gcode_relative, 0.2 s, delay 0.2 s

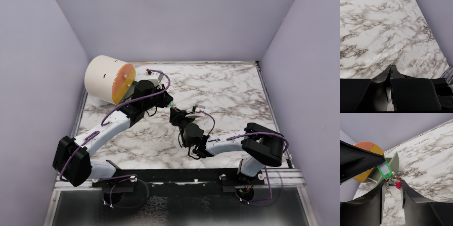R 278 8 200, 98 17 2, 16 -83 -54, 30. L 320 36 240, 69 -62 -37, -45 -77 45, 2. Camera -173 44 954, 50 -1 -87, -2 -100 0

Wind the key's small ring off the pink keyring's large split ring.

T1 G91 G1 X-0.7 Y-0.3 Z1.7 A-2.7 B-0.2 C2.6 S18.4
T2 G91 G1 X2.1 Y3.0 Z-1.5 A-5.9 B1.7 C-3.4 S0.0
